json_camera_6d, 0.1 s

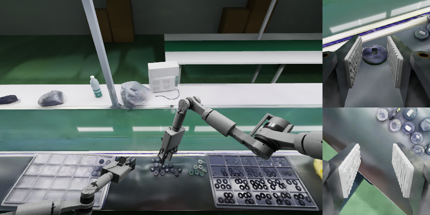R 21 262 766, -21 85 49, 74 -19 65, 34. L -168 295 861, 29 -3 96, 93 25 -28, 27. Base. Camera 875, 0 -74 -68
{"right": {"position": [0.021, 0.262, 0.766], "rotation": [-0.643, -0.498, 0.582, 0.736, -0.189, 0.651], "gripper": 0.034}, "left": {"position": [-0.168, 0.295, 0.861], "rotation": [0.228, -0.969, -0.096, 0.929, 0.246, -0.275], "gripper": 0.027}, "base": [0.000, 0.000, 0.000]}

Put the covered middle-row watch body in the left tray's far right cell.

{"right": {"position": [0.021, 0.262, 0.766], "rotation": [-0.643, -0.497, 0.583, 0.736, -0.188, 0.651], "gripper": 0.034}, "left": {"position": [-0.241, 0.287, 0.879], "rotation": [0.128, -0.986, -0.103, 0.977, 0.144, -0.159], "gripper": 0.023}, "base": [0.000, 0.000, 0.000]}
